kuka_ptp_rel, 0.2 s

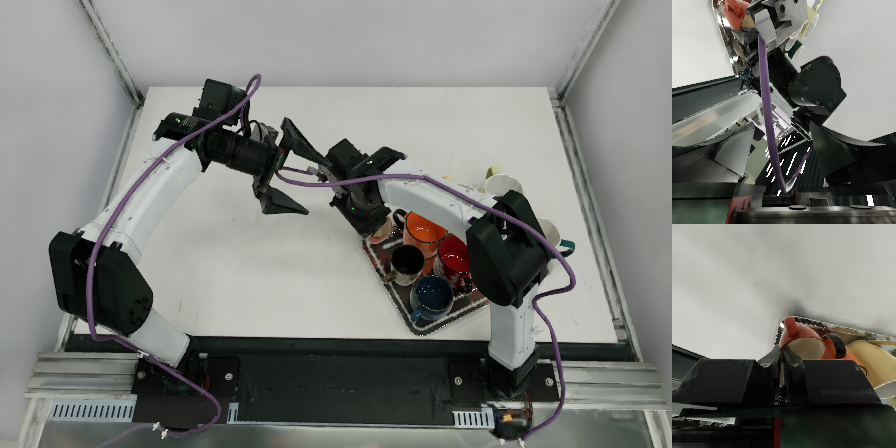R joints 44 110 88 -55 3 3, 283 -43 79, 21 13 -97, 65 -76 4, 6. L joints -18 90 84 -52 54 -69, 269 55 276, 1 -85 -53, 53 -44 72, 91. Camera -182 -6 940, 49 3 -87, 2 -100 -2

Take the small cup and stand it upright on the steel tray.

R: PTP_REL {A1 -0.05, A2 -0.04, A3 -0.01, A4 0.05, A5 -0.16, A6 -0.16}
R: GRIP(0.0)
L: PTP_REL {A1 -0.07, A2 -0.03, A3 -0.02, A4 0.10, A5 -0.03, A6 -0.08}
L: GRIP(91.0)
